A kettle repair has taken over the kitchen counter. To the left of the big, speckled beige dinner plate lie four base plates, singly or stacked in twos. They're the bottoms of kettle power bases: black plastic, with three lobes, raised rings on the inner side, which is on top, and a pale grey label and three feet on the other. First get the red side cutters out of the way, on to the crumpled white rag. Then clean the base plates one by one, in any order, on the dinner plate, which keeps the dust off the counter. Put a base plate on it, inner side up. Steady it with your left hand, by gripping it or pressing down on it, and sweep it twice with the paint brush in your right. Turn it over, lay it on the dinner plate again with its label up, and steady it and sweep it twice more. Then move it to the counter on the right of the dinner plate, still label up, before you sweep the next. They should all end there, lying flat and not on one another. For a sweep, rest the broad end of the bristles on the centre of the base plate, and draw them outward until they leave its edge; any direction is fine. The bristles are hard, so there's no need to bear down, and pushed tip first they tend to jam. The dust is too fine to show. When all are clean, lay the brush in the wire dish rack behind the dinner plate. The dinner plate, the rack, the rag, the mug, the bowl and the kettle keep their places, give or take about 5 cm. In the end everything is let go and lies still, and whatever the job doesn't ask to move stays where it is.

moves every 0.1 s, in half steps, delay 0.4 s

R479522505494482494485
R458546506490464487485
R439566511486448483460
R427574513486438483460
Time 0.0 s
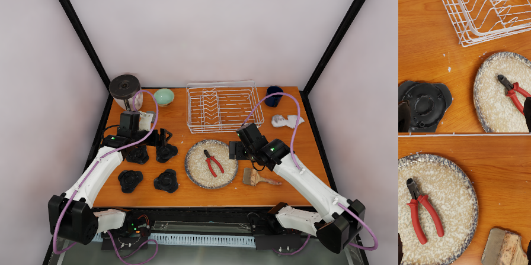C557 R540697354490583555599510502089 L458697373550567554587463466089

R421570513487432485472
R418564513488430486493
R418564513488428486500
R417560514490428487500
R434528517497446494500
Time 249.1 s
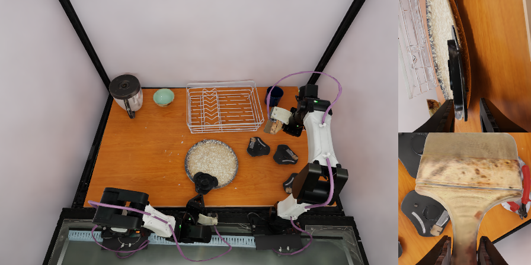C557 R586696378496595532537472588018 L497735322532539586484592464016

R410548510480448515490 L510504513
R411546514480450515490 L507502507
R414546517480452515490 L506500503
R421542513480456515490 L507498498
R427538504482458513490 L507498498
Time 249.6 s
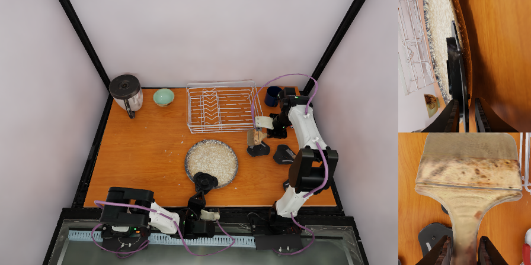C557 R569709379481598511506490599018 L498736325527539588486592463012

R442522497485468513490 L507498498
R452512492487474510490 L507498498
R467500488489482509490 L507498498
R478492485492488506490 L507498498
R483490483492492506490 L504500499
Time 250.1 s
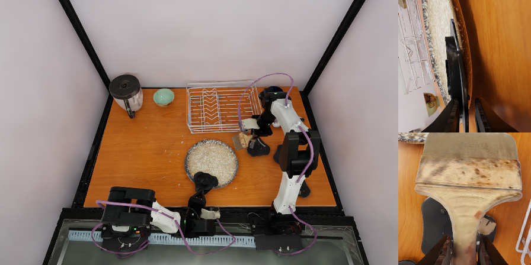C557 R556720384475597497481499598018 L498736325527539588486592463012

R484490482492494506490 L504500499
R484490482492496506490
R484490482492496506490
R487492485493496504490
R490496487494496503490
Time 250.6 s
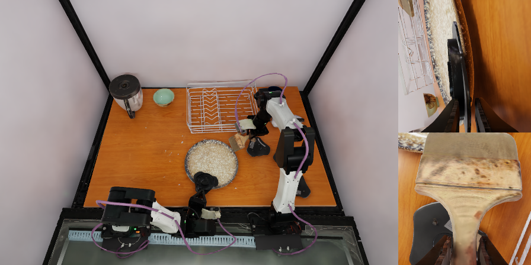C557 R554721385474596494476499597018 L498736325527539588487592463012

R494500492
R499502496
hold
hold
hold
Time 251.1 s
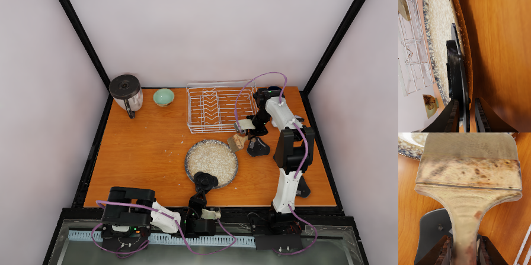C557 R552720383472595490474502596018 L499736325528540588487592463012

hold
L500500500500498500488
L500500500500498500488
hold
L493510499
L491514497
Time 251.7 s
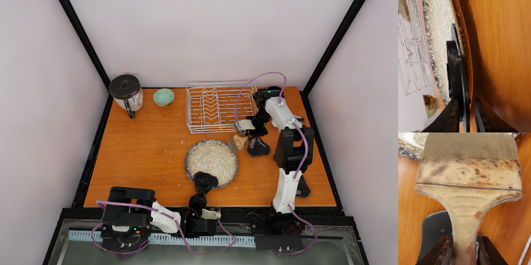C557 R552720382472595490474503596018 L499736325528540588487592463004

L491512497
L491488497497506503498
L492464500500510503498
L495452520499520504498
L498450540497530506499
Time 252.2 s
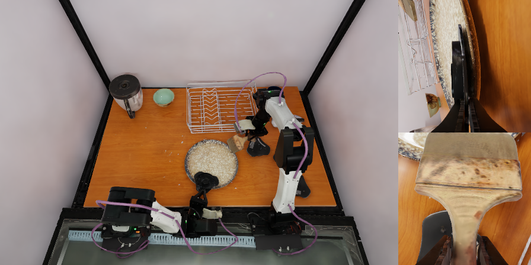C557 R552720382472595490474503596018 L500734326527538589489593464003

L503454564497538506499
L517454569499544504499
L530452567500552500499
L537452560503556497499
L534454555508560494499
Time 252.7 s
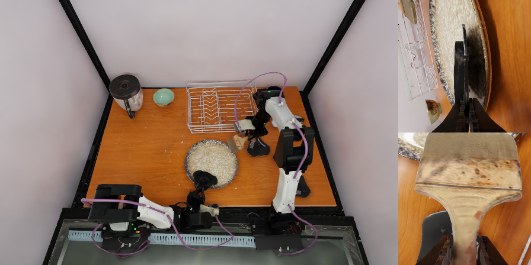C557 R552720382472595490474503596018 L497731331533544584482590460002

L533454549513560490499
L533452546518562487499
L535450545521562484499
L533450543524562481499
L531456543525562483499
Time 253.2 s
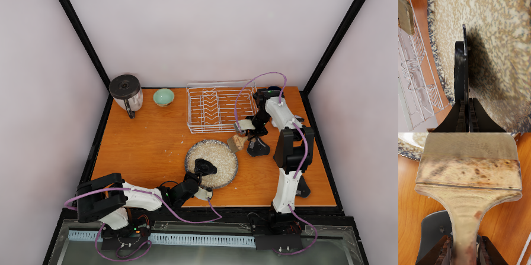C557 R552720383472595490474502596018 L497730346549551571469586458002

L533456523524550484499
L537448508524538484499
L541444498522526485499
L535444501522518485499
L530446507521512487499
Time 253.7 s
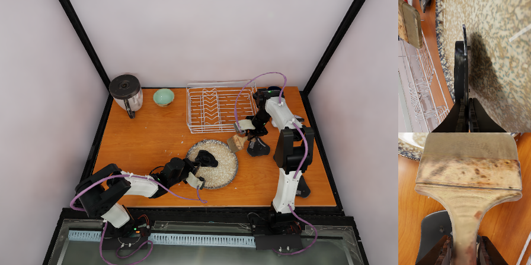C557 R552720383472595490474502596018 L496730357567549555464587467002

L527448509521508487499
L523452511520506488499
L516462510515502490499
L510474507510502493499
L504486504504500496499
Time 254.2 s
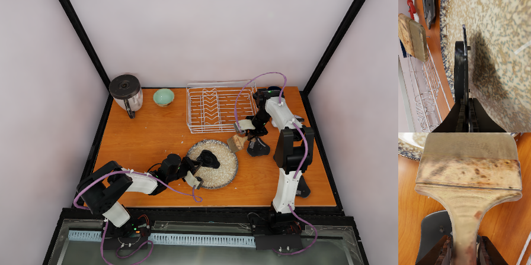C557 R552720383472595490474502596018 L499728355574546550463589473002

L501494501
hold
hold
hold
hold
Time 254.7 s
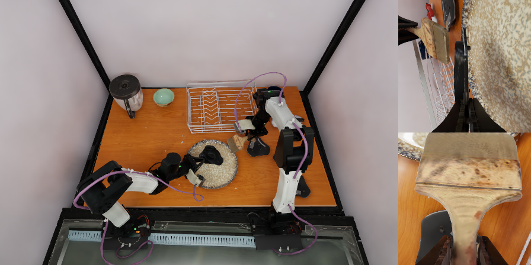C557 R552720383472595490474502596018 L502723357577539551467592480002

L497522500496498504508
L497542500493498507500
L493564496489498512500
L487578493486498514500
L484572490486498514500
L480562489488498513500
L479556488489498512500
L474564484486498514500
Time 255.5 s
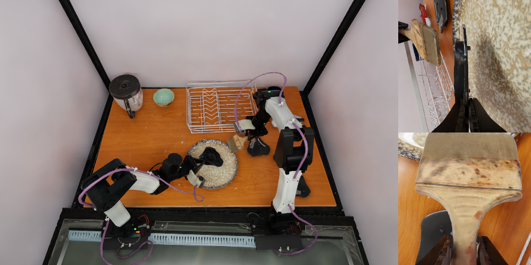C557 R552720383472595490474502596018 L502730356575544549463590476002

L473566479485498516500
L470570477483498517500
L470568477482498519500
L467568477482498519500
L467568477482498519500
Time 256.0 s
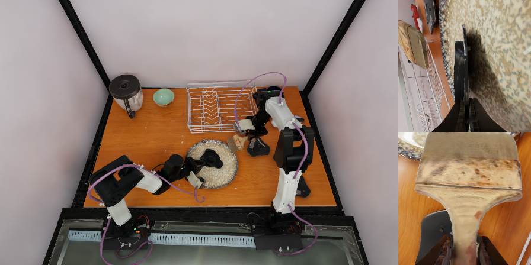C557 R552720383472595490474502596018 L502732357575543549463590477002

L467568477482498519500
L468568475482498519500
L468568475481498520500
L468566475482498519500
L470562477482498519500
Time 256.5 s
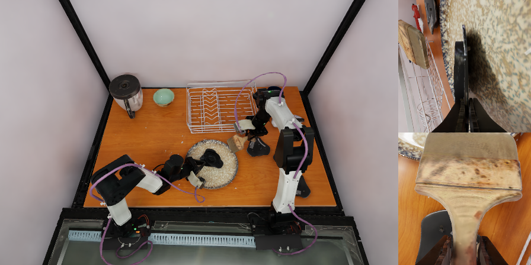C557 R552720383472595490474502596018 L502732357576543550464590477002

L474556478483498517500
L478548482485500516508
L481542485486498514500
L483538486488498513500
L488528489490500510508
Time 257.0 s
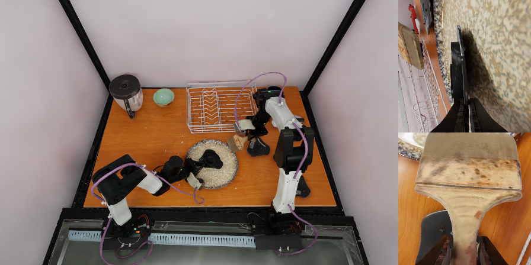C557 R552720383472595490474502596018 L501734356575544549463590476004

L490524493492498509500
L491518495493498507500
L497510497496500504508
L496508499
L497506500
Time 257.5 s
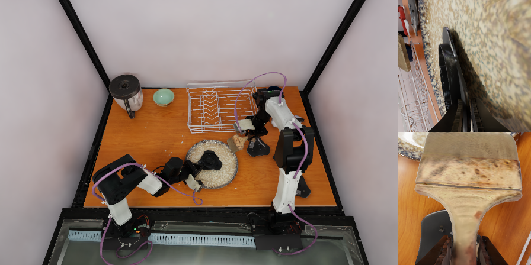C557 R552720383472595490474502596018 L499738354573550547459587472006

L501498501500500500508
L503494503
L504492504
L504492504
L504492504
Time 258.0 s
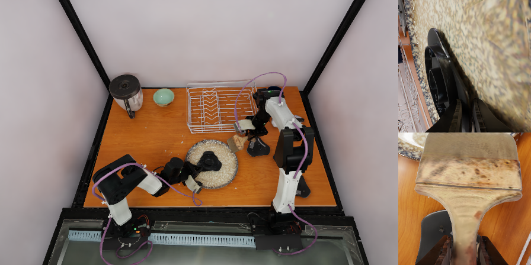C557 R552720383472595490474502596018 L498741353571553546456585470008

L503492506
L504492504
R473504491500492500490 L504492504
R444508480499484501490 L504492504
R419512469500476503490 L504492504
R433510472499480501490 L504492504
R434510473500482503490 L504492504
R436504477501482504490 L504492504
R422508472501478504490 L504492504
R436506474501484504490 L504492504
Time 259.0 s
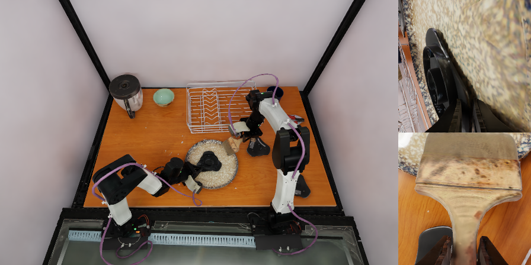C557 R542722379473595486463503593018 L498741353571553546456585470008

R433514472499482504490 L503492506
R434522473497484506490 L504492504
R446520478497488506490 L504492504
R461534482496494504490 L504492504
R483544486496500504490 L504492504
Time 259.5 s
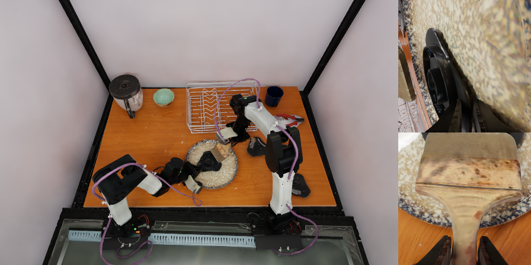C557 R530723375475595484450502587018 L498741353571553546456585470008

R494538492494504503490 L504492504
R494526497496504504490 L504492504
R494516500 L504492504
R496516499 L504492504
R514516508497508500490 L504492504
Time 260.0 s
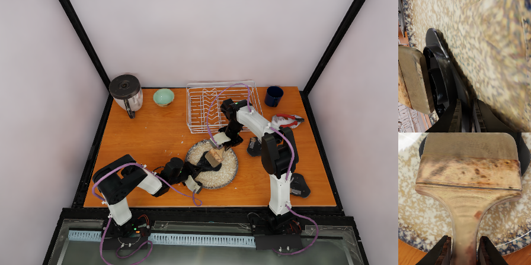C557 R524727372475595482445501584018 L498741353571553546456585470008

R530516518497514500490 L504492504
R546516525497518500490 L504492504
R559516529497522500490 L504492504
R563516527499522499490 L504492504
R561514526497522497490 L504492504
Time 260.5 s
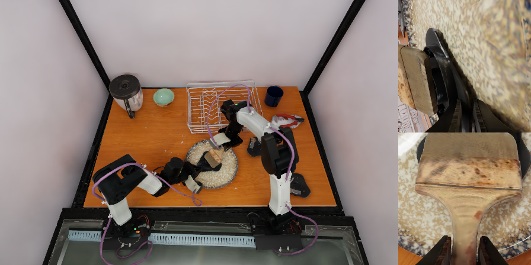C557 R524727372474595482446501584018 L498741353571553546456585470008

R561510523497520497490 L504492504
R561506523499520496490 L504492504
R541472518499514496490 L504492504
R521436512499508499490 L504492504
R479442493499494499490 L503492506
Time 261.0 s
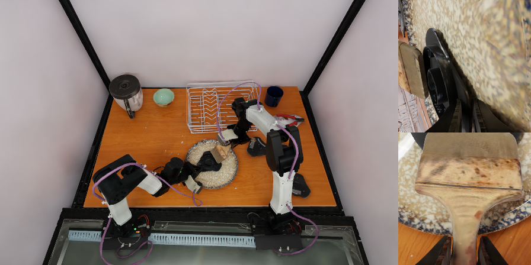C557 R535728378470594486458501591018 L498741353571553546456585470008

R447462474499484499490 L503492506
R425494451493476499490 L504492504
R437500453493480499490 L504492504
R443512456496480499490 L504492504
R450524457496482499490 L504492504
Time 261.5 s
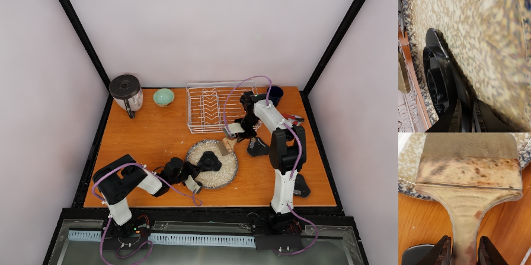C557 R538723381471595489461499592018 L498741353571553546456585470008

R460520467496486499490 L504492504
R474524481500492500490 L504492504
R490530493 L504492504
R503530497 L504492504
R503516500 L504492504
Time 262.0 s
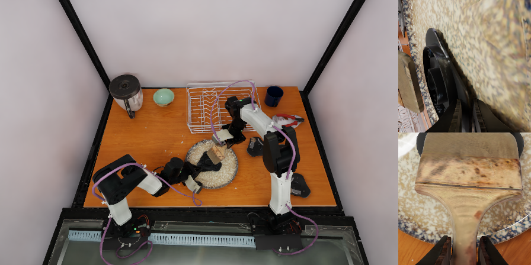C557 R525726373474595482447502585018 L498741353571553546456585470008

R503510503 L504492504
R506510503 L504492504
R523510514501506496490 L504492504
R540510522501512496490 L504492504
R553510529501518496490 L503492503
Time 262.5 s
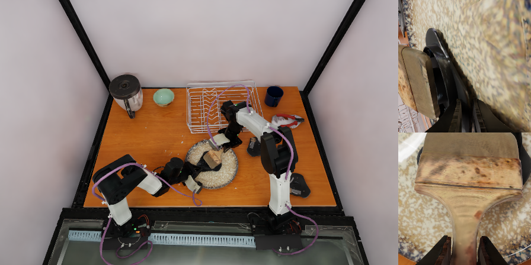C557 R523728371472594480446502584018 L498741353571553546456585470008

R563512533501520496490 L503494503
R569510533501522496490 L503492503
R566506530501520496490 L503492503
R567506528501520493490 L503492503
R566502527500520494490 L503494503
R564484523500518494490 L503494503
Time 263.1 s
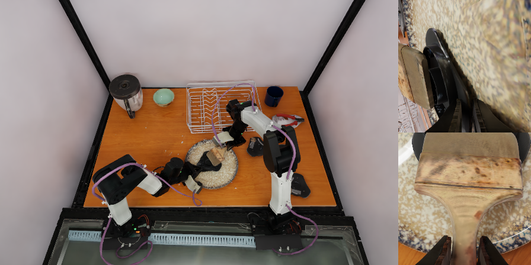C557 R529729375469594483453501589018 L498741353571553546456585470008

R560466521500518497490 L504492504
R557448522499518499490 L503492503
R554432524500518500490 L503494503
R538444515499512501490 L503494503
R521464501494508500490 L503492503
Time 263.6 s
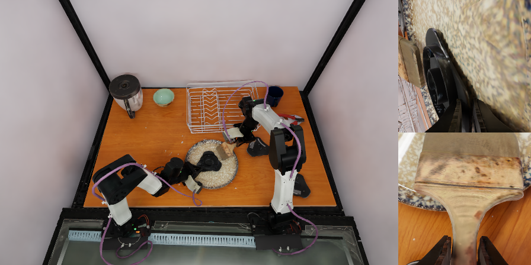C557 R542729380471595488465502594018 L498741353571553546456585470008

R507482490493502499490 L503492503
R501484490 L503494503
R501486496 L503492503
R500486497 L503492503
R499488499 L503492503
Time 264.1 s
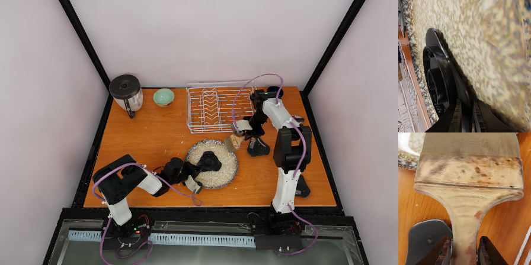C557 R549723384470595491473501596018 L498741353571553546456585470008

R499492499 L503494503
L503494503
L503494503
L503494503
L503494503
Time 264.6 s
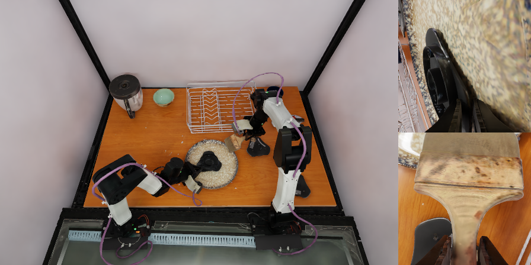C557 R550721383470595490473502596018 L498741353571553546456585470008

L503492503
L504492504
L503492503
L509462508508500491490
L513430512515500484492
L516392515524500476493
L520358519532500467493
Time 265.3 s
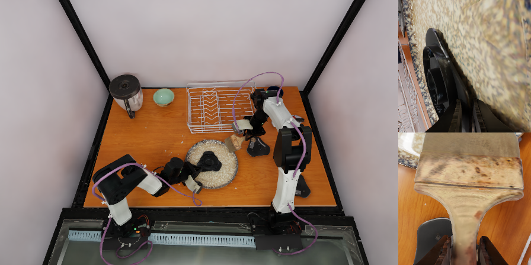C557 R550721383470595489473502596018 L498741353571553546456585470008

L522326521539500460494
L522306521544500454500
L520334519504484435500
L520366519464470416500
L520392519430458399500
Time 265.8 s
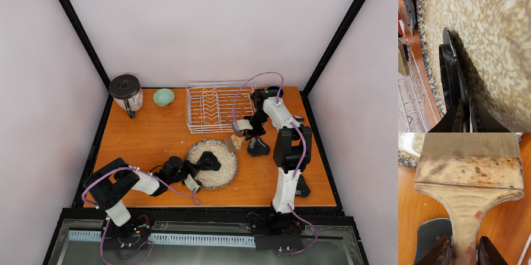C557 R550721383470595489473502596018 L498732353573550547459587472003

L520398519413452391500
L522394521406448384499
L523392522403446382499
L523394522400446382499
L522402518394448382499
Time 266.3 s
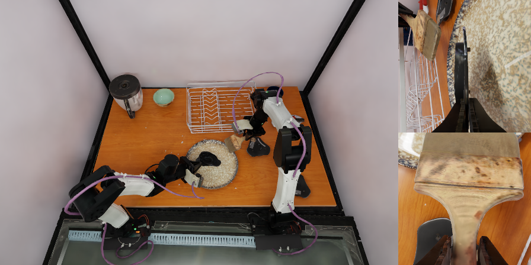C557 R550721383470595489473502596018 L498725353575545549491580441002

L519412512390450383499
L519422510386452385499
L517426508385452386499
L517426508385454386499
L517424508387454386499
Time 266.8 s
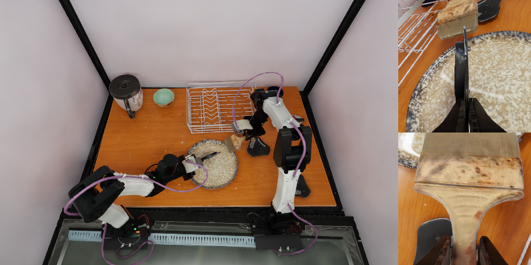C557 R550721383470595489473502596018 L499721355577538552550517415002

L521420509389454385499
L523412511393452383499
L526402514396450380499
L526398516433464402499
L527396518472478426499
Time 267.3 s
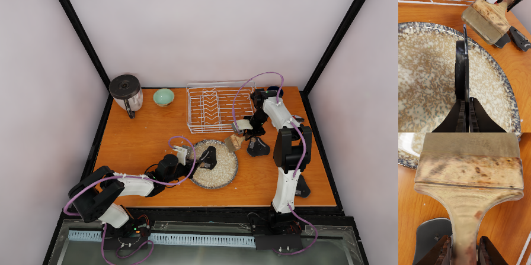C557 R550721383470595490473502596018 L498725353575542552564433461002

L527394518502492446499
L529394516518498456499
L527394518526502461499
L529394516529504464499
L527394518532504467499
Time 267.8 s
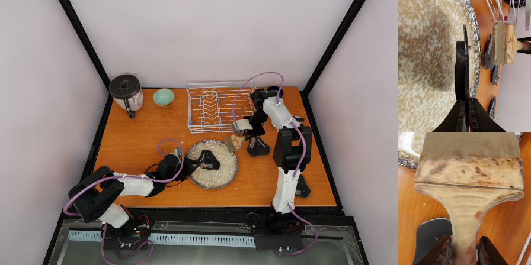C557 R550721383470595490473502596018 L497726353574543552538410521002

L527396518532504467499
L524400518532502470499
L520410519531502471499
L517424517526500475499
L513440515521500481499
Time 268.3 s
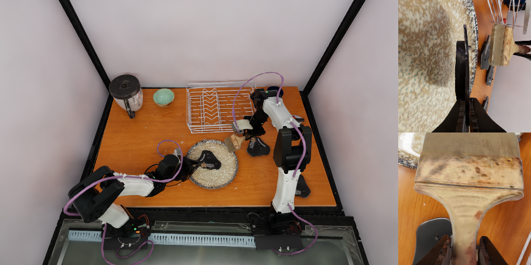C557 R550721383470595490473502596018 L498724353575541551534409523002

L512454511517500486499
L507464510513500490499
L507472507511500491499
L504480504507500496499
L503488503
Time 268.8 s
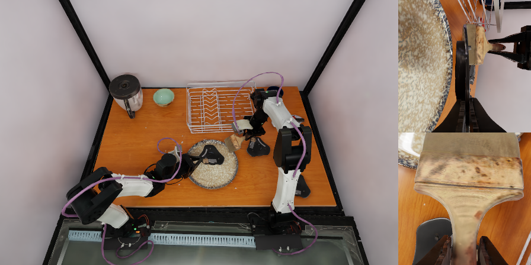C557 R550721383470595490473502596018 L500716354579530554526405515002

L500496503
hold
hold
hold
L506522506494500506508
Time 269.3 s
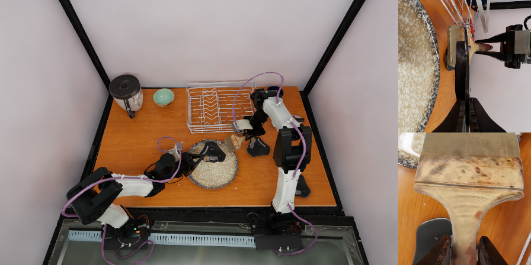C557 R550721383470595490473502596018 L501713355580525555523403511002

L511548508488500513500
L509582505481500520500
L503618500474500527500
L490630493471498530500
L486622489474498527500
L481600488478498523500
L480588486481498520500
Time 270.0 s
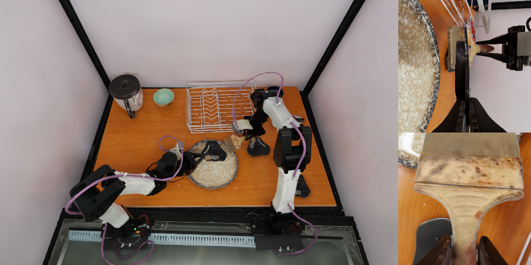C557 R550721383470595490473502596018 L503717356579529554526404514002

L478576485482498519500
L478572482483500517500
L478570482483500517500
L477574481483500517500
L477572478482500519500
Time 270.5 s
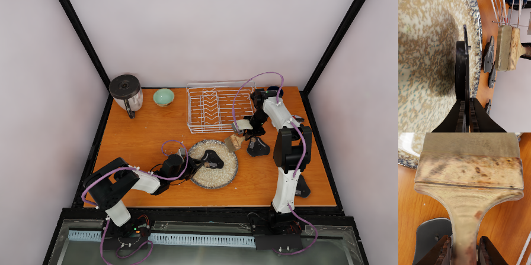C557 R550721383470595490473502596018 L501730355576542551535409522002

L477572478482500519500
L476572476481500520500
L476572476481500520500
L476572476482500519500
L476572476482500519500
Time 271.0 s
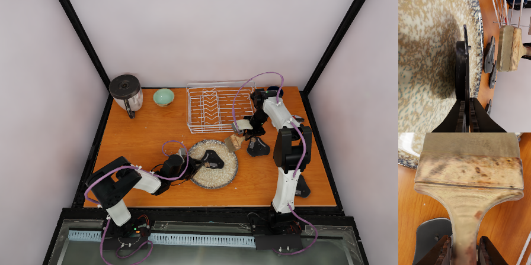C557 R550721383470595490473502596018 L502731356576541551534409522002

L476570476482500519500
L476566476482500519500
L476558476482500519508
L478552479485500516500
L481544482486500514500
L486534486489500512508
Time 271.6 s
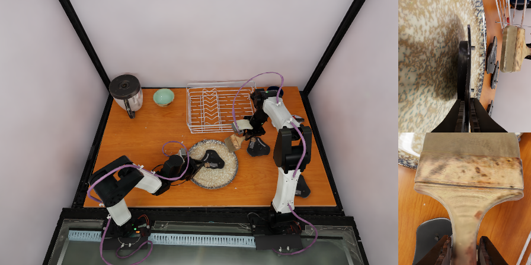C557 R550721383470595490473502596018 L502732356576541551535409522003

L490524490492500509500
L491518492493500507500
L497508497497500503508
hold
hold
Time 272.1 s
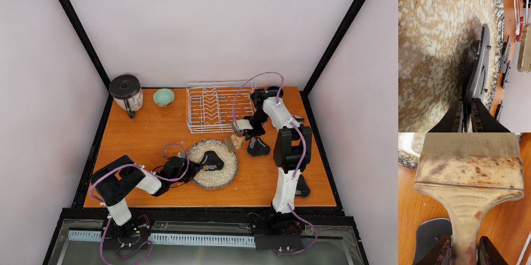C557 R550721383470595490473502596018 L499738353573548548540412527006

L503494503
L503492503
L503492503
L503490503
L504490504
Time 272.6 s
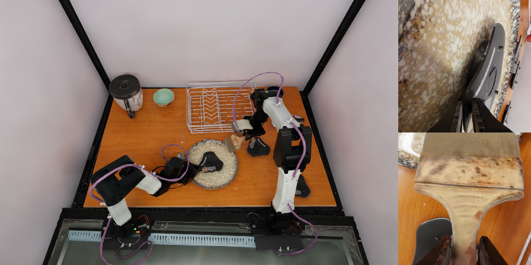C557 R550721383470595490473502596018 L498740352572551547542414529007

L504490504
L504490504
R474506486500492500490 L504490504
R449510473501482499490 L503492503
R430514460501476499490 L503494503
R421516452501472496490 L503494503
R426510453504472496490 L501494504
R433504460508474494490 L503494503
R441508463510476496490 L503494503
R448514464510478496490 L503494503
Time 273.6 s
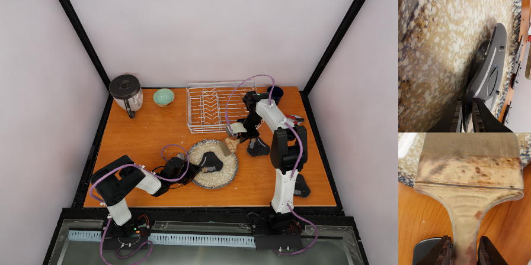C557 R539724378472595484462504592018 L498740352572552547543414529007

R474520475510488496490 L501494504
R496526487510496496490 L503494503
R510514498510500496490 L503494503
R514512503507502493490 L503494503
R516512504504502493490 L503494503
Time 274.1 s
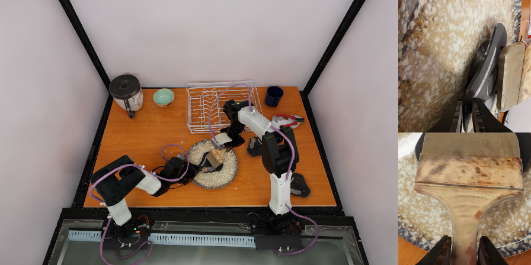C557 R525729370476595480446504584018 L498740352572552547543414529007

R516510504504502493490 L503494503
R533506512504508493490 L503494503
R549502522504514493490 L503494503
R561504529504518493490 L503494503
R573506531503522491490 L503494503
R577506530503522491490 L501494504
R581506528503522489490 L501494501
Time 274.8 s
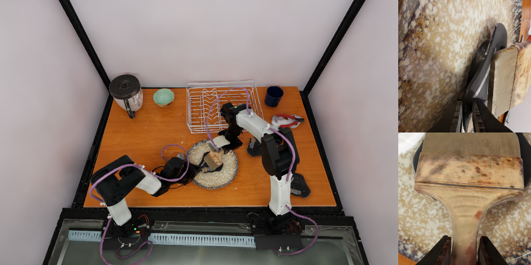C557 R524729370474595482446501584018 L498740352572552547543414529007

R588506529504524487490 L501494501
R588506527503524486490 L501494501
R555466517501516493490 L501496501
R531430511500508494490 L501496501
R486436492500494497490 L501496501
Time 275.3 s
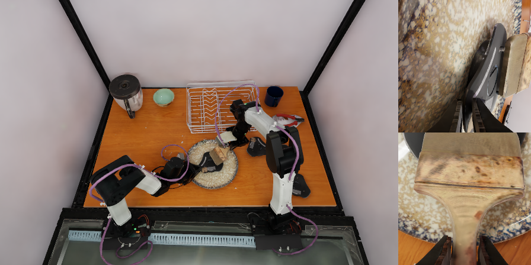C557 R535729376472595486458501591018 L498740352572552547543414529007

R454458475500482497490 L501496501
R433496449496474496490 L501496501
R444502449494478497490 L501496501
R450514451494480497490 L501496501
R454522458497482497490 L501496501
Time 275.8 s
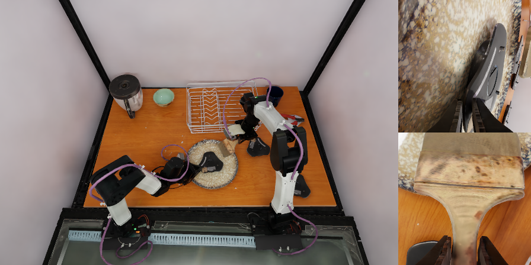C557 R539724380474596490462499592018 L498740352572552547543414529007

R463518470501486499490 L501496501
R477526478501490499490 L501496501
R494532489 L501496501
R508524497 L501496501
R508514500 L501496501
